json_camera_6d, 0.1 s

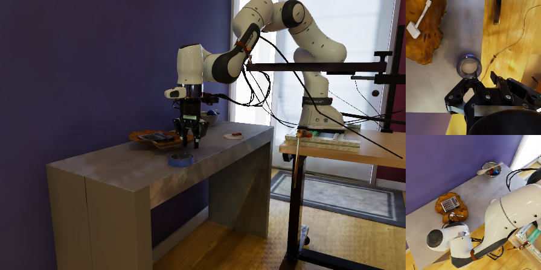R -44 35 1043, 0 98 22, 85 12 -51, 43. Camera 336, 1 -98 -22
{"arm": {"position": [-0.044, 0.035, 1.043], "rotation": [0.526, -0.185, 0.830, 0.851, 0.118, -0.512], "gripper": 0.043}}

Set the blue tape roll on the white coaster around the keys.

{"arm": {"position": [-0.044, 0.035, 1.043], "rotation": [0.523, -0.184, 0.832, 0.852, 0.119, -0.510], "gripper": 0.044}}
